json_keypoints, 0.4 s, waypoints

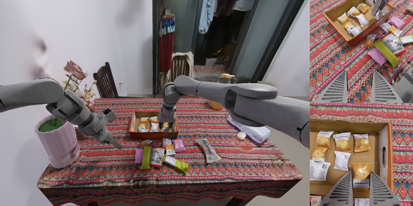R 648 -51 60, 26 2 -97, 6 -100 0, 50. L 466 225 130, 27 -23 -94, -65 -76 0, 70. Base. Camera 49 23 677, 82 -1 -57, 0 -100 0
{"right": {"points": [616.9, -53.8, 176.0, 646.0, -16.6, 60.3, 650.1, -86.3, 59.9]}, "left": {"points": [433.6, 252.0, 242.8, 436.6, 190.4, 130.4, 495.2, 259.0, 130.6]}, "base": [0.0, 0.0, 0.000]}

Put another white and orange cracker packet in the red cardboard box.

{"right": {"points": [616.7, -62.5, 140.9, 646.2, -27.8, 25.2, 649.5, -92.8, 24.9]}, "left": {"points": [433.6, 252.0, 242.8, 436.2, 190.0, 130.4, 495.6, 259.4, 130.6]}}
